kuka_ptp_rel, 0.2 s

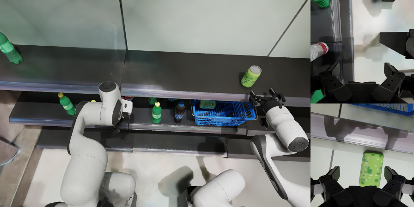R joints 33 -77 -65 -150 -76 162 141, 447 -472 493, 96 4 -28, -8 99 -15, 85. L joints 1 -41 -1 -154 0 112 45, 324 251 303, -1 0 -100, -100 -1 1, 85. Camera -137 47 1250, 54 1 -84, 5 -100 2

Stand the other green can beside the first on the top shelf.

R: PTP_REL {A1 -5.71, A2 0.21, A3 0.62, A4 -2.71, A5 -3.56, A6 -1.03, A7 0.10}
